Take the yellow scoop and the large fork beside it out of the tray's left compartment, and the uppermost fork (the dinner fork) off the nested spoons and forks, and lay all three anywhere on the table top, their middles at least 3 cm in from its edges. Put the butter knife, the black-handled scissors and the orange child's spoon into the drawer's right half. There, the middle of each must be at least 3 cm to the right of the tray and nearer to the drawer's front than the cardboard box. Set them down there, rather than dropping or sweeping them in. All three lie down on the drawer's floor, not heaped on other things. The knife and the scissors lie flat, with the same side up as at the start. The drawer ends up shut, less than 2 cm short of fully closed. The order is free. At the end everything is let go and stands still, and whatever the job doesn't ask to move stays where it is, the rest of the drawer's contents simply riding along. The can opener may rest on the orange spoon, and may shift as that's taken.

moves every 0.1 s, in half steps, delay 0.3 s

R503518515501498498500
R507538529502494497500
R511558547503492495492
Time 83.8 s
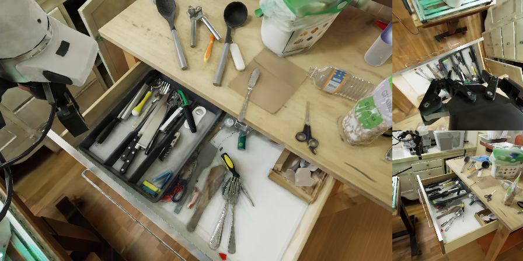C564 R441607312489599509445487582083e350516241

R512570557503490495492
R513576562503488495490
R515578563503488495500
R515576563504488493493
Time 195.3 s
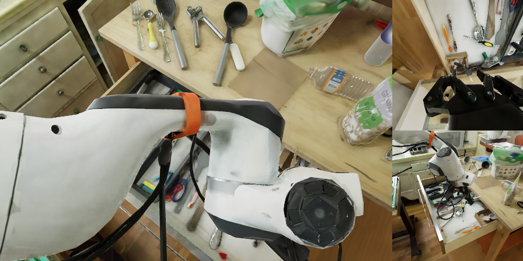C564 R554647287527591531431496572061e427546258

R433564431483522509490
R440570439483520509490
R445576447483520509490
R454582451483520509490
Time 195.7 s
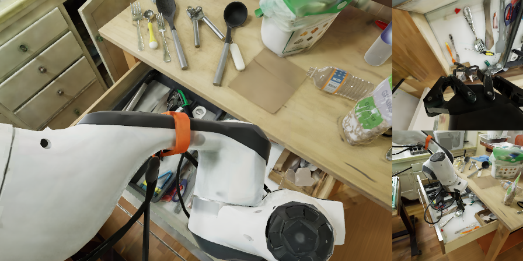C564 R547655276523594524438495578061e425544258

R461590455483522509490
R467594457483522509490
R473592462488516505490
R479586468490512501490
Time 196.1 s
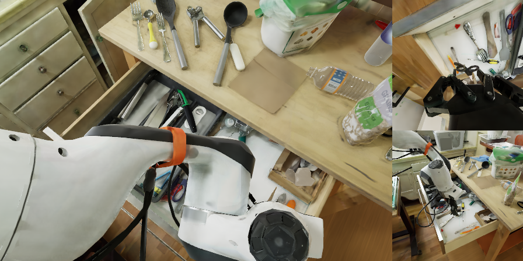C564 R541664270520596518443496582061e425544258

R485582473493508501490
R489580478494506499490
R495572481495504497490
R500566484497504498490
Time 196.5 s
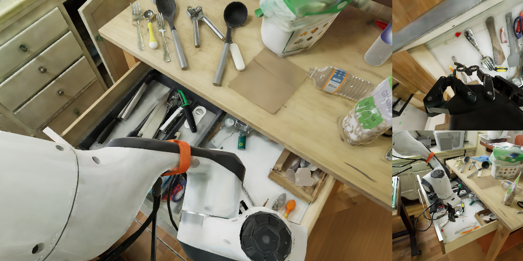C564 R537679267517598513449498586061e430550260

R501554487496504500490
R502544488495504502490
R499538486490504510490
R495536484484504521490
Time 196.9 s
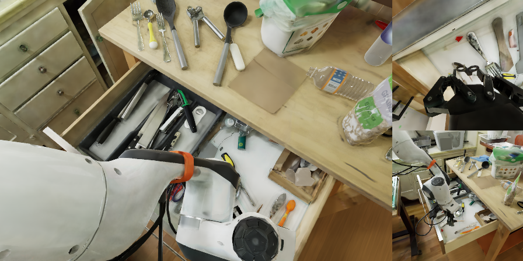C564 R536690265516598511450498587061e433556260

R491538483479502530490
R491540483475502532490
R492548482474502534490
R490552481475504532490
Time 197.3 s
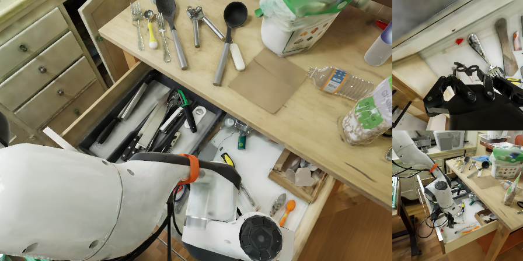C564 R535695265510599508450498587061e435561262

R496550479478504527490
R498546478482504520490
R501540478482504515490
R502530476485504510490
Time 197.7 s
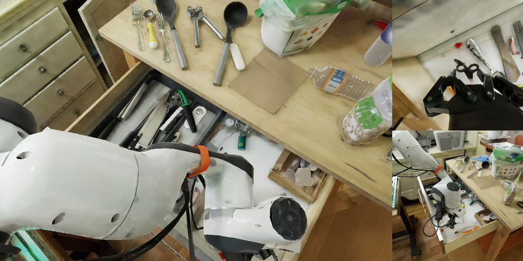C564 R534699265493600500450497586061e438568266

R502526476487504507490
R502524476488504505490
R499520477490506506490
R499516477491506504490
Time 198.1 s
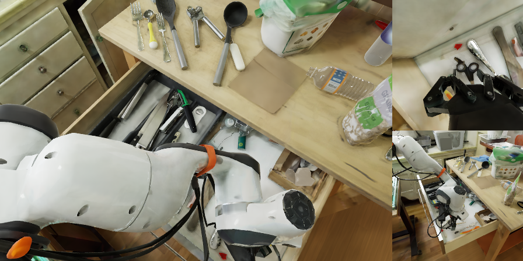C564 R533704265486599495449497586060e440577268

R499510477490506501490
R499508477491506500490
R497504476491504500490
R497504476491504500490
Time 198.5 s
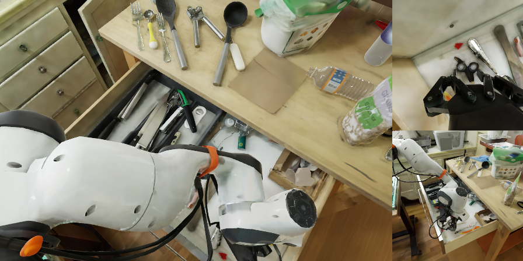C564 R533706265484598494450497586060e441580268

R497504480493504501490
R498504487
R498502495
hold
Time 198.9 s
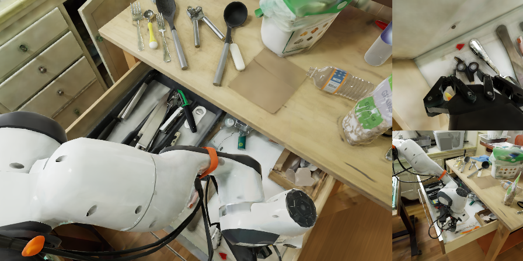C564 R533706263483598492451499587060e441581268

hold
hold
R499500502500500500514
R499500502502500501512
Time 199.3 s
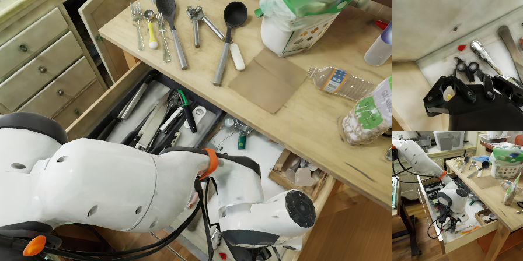C564 R533707262483598490452500588060e441581268

R499500502502500501512
R500498500502500501507
hold
hold
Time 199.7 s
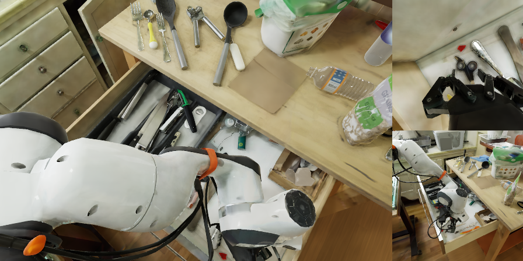C564 R533707262483598490452500588069e441581268

hold
hold
hold
hold
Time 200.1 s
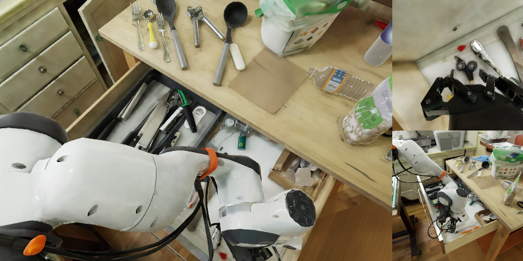C564 R533707262483598490452500588072e441581268

hold
R499478502
R500456504
R495432509501498498494
R487412511502498497494
R475396516504498497486
R460392519504496497491
R449390522504496497483
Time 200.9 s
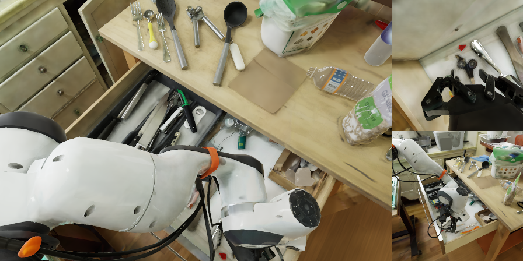C564 R534704262484598491452500588071e441580268

R443392524505496496491
R439392523505494496483
R440394522506494494491
R437398520506494494482
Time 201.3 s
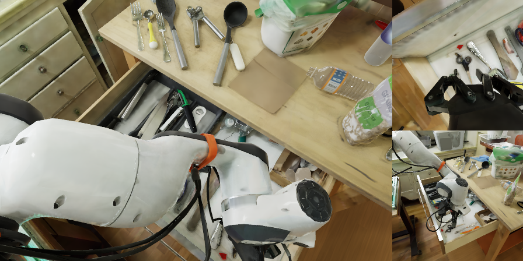C564 R535689264487599492452500588051e438568269

R433402518505494491489
R421410511506494490480
R411416508506494490489
R395428499507494488487
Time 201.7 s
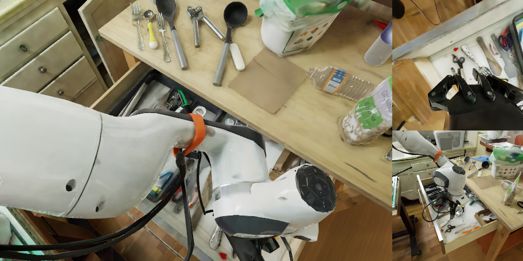C564 R531675267489599494451500587032e432555269

R386438492508492486500
R376454484508492486495
R369466480508492486500
R366478478510494487500
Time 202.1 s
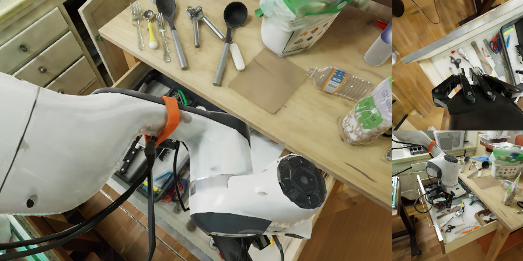C564 R525664268493600497450500587015e423543268

R365484475510494487500
R368488475510494487500
R369488476510494485500
R369488476510494485494
